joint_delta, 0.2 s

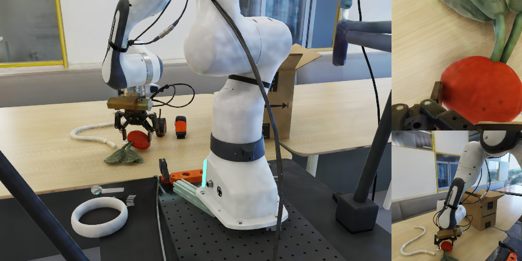R joints 23 30 -2 -133 2 163 44, 476 179 29, -1 0 -100, 42 91 -1, 88. Camera -664 275 489, 90 -25 -35, -26 -96 0

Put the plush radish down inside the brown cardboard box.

R496501503495501511495500
